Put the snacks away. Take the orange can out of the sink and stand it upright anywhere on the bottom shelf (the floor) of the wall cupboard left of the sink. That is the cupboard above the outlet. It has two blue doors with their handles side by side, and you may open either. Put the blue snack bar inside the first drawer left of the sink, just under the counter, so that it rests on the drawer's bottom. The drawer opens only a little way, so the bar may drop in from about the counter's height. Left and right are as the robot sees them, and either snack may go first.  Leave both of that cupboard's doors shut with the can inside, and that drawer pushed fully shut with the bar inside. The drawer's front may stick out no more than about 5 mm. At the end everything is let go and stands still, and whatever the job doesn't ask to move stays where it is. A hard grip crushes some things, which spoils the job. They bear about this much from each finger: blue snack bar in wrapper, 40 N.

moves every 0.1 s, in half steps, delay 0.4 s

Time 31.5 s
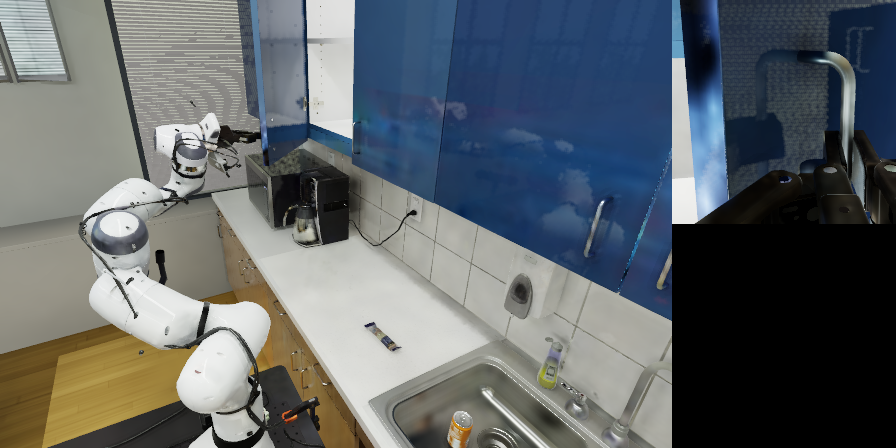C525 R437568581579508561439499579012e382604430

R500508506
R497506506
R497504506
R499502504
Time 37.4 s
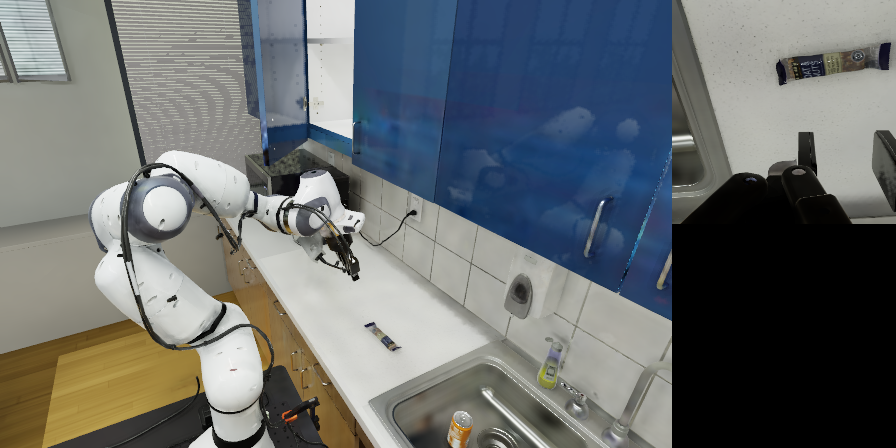C525 R516657488531594511462502593032e417564396

R571554443503500500505
R571554443
R572554441503502500505
R572554441503502500505
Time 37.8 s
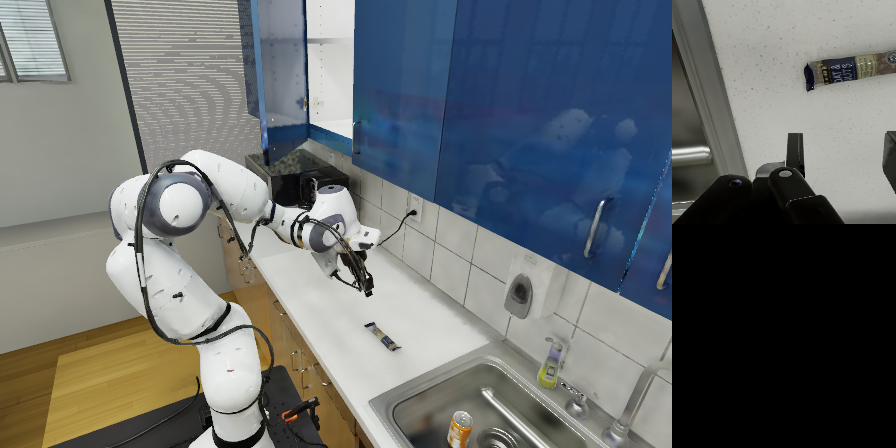C525 R525666481529595511463500593042e424562399

R572554441
R572554441500502500505
R572556441500502500505
R574554443
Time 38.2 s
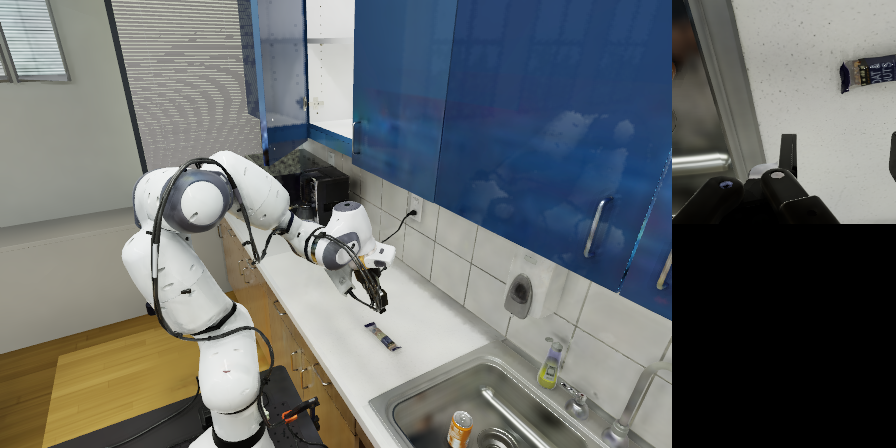C525 R533674474528595511464500593048e431560402

R575554444503502500505
R577552445503502500505
R578552447
R578552447503502500506
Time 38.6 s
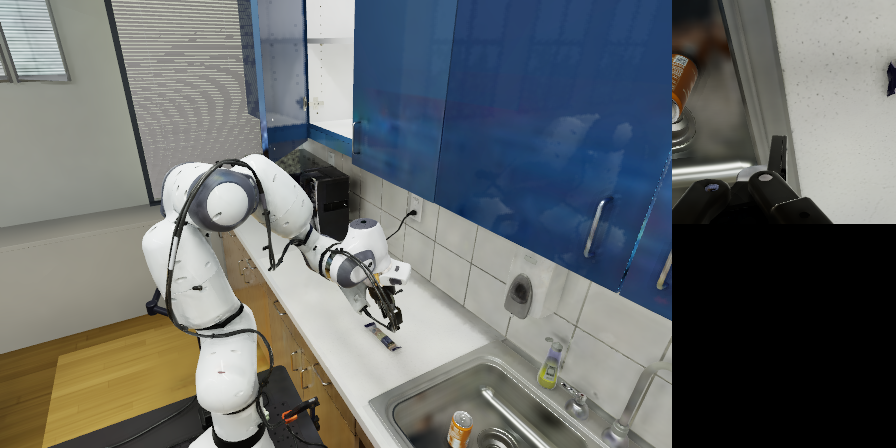C525 R542683467527596510465500594057e442559404

R579554445501502501506
R578554447
R581554447503504500505
R580554448503506500505
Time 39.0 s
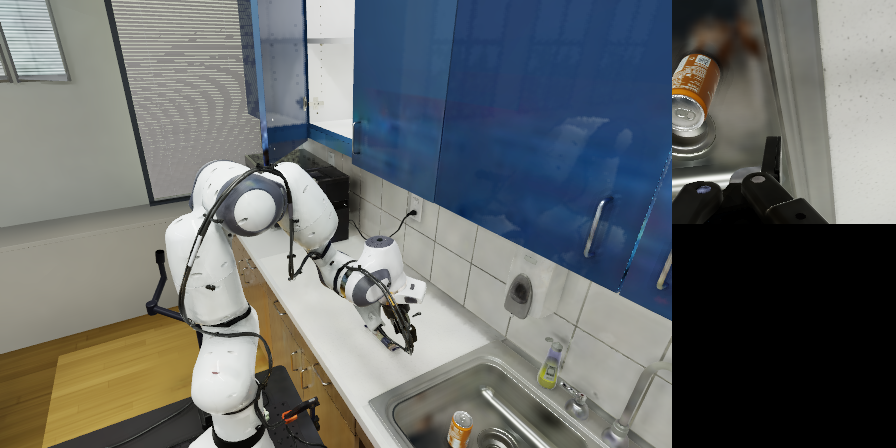C525 R552693458527596509466500594062e457560405

R578554447503506500500
R577554448503508500500
R578552447501508499500
R580552448501506499507
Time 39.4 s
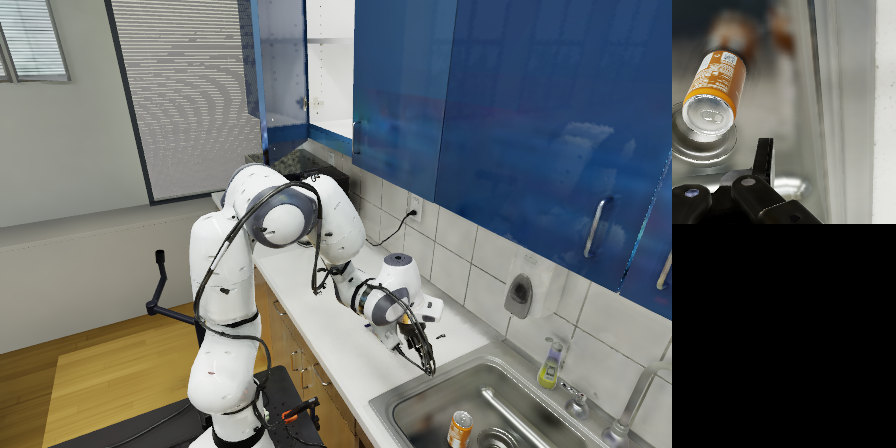C525 R561701451525596509465500594071e471563403

R575548450501506499507
R561534463501506499505
R555528466
R551520468
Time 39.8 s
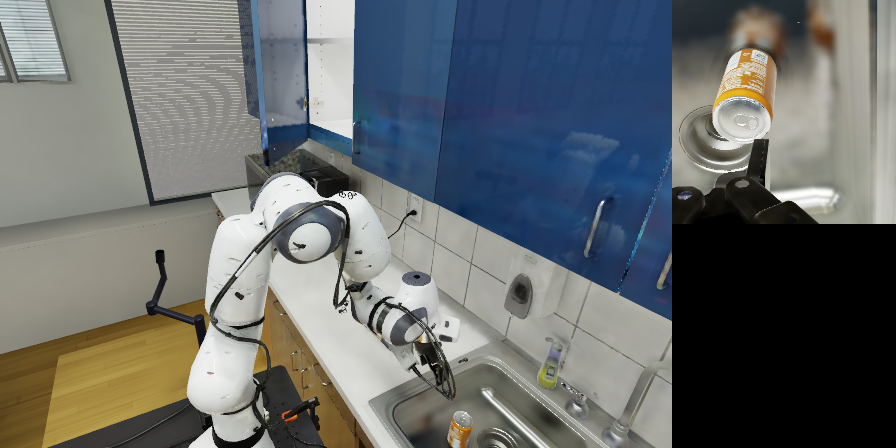C525 R570711443524597509466500594074e484568401

R547514467
R544512467
R537508469
R534504471498500496505
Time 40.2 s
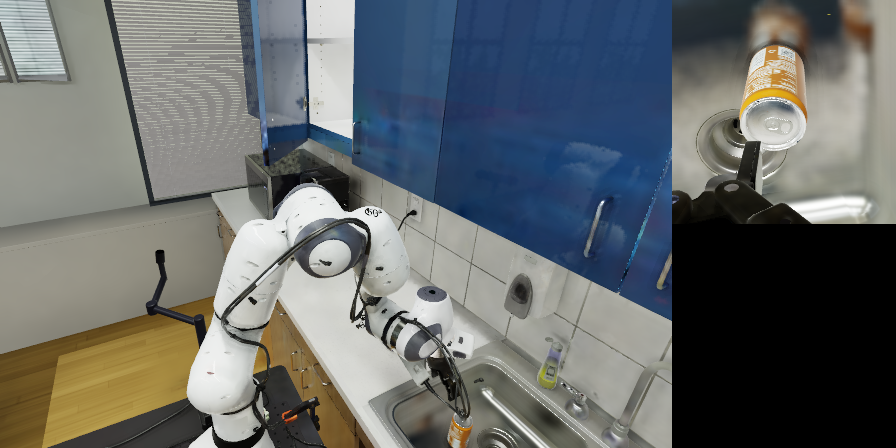C525 R577718439522597508469499595080e493573400

R530500473498500496505
R530498473
R528498472
R528498472
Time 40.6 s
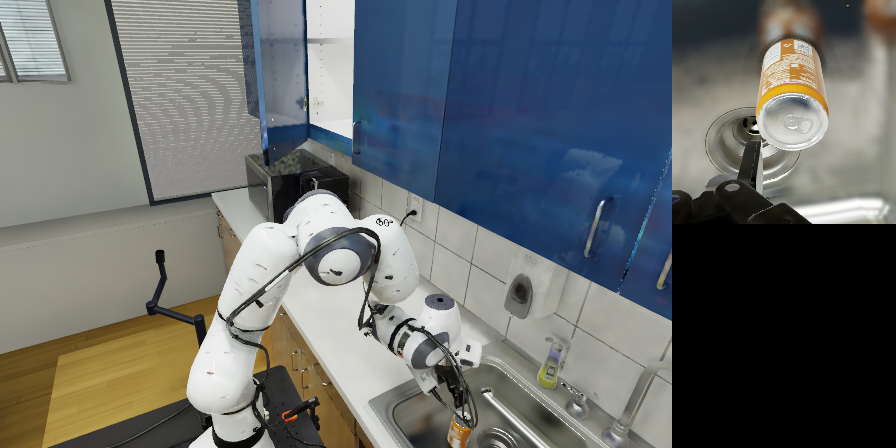C525 R581722436522597508470499595080e497576399

R523496475
R520492478
R517488481
R515486481
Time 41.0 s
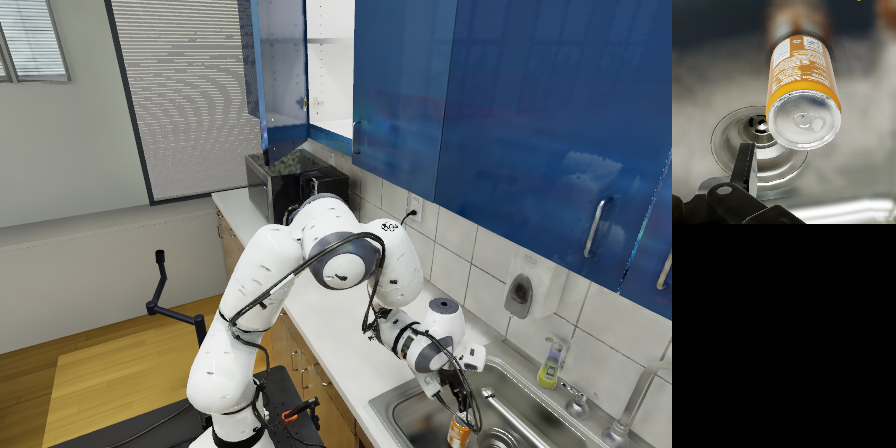C525 R583723435522597508470499595084e499578399

R515486481
R515486481
R512486484
R507488490
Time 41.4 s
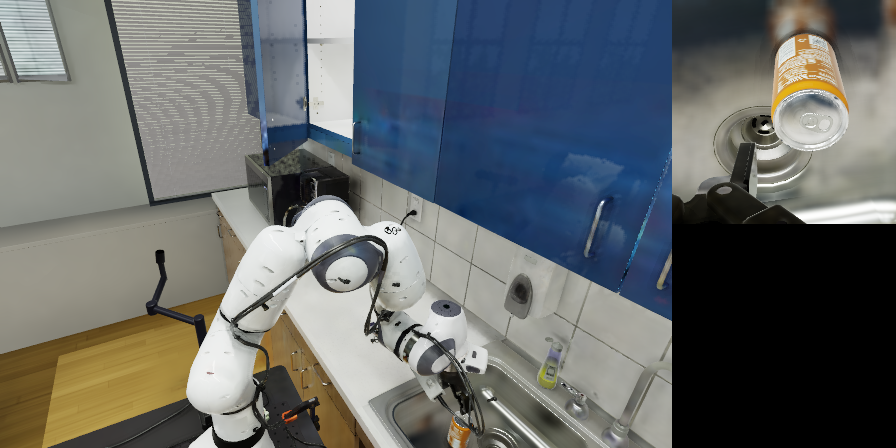C525 R584724435522597508470499595084e500579399

R500490494
R497490497
R496492499
R496494499
